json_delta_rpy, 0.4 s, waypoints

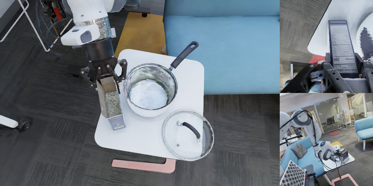R 573 239 97, 53 21 -82, -36 93 1, 44. Camera 817 361 591, -45 -5 -89, -11 99 0

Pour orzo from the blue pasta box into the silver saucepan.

{"arm": {"position": {"x": -1.3, "y": -0.5, "z": 56.7}, "rotation": {"roll": -0.4, "pitch": 0.3, "yaw": 0.0}, "grip": 0.03}}
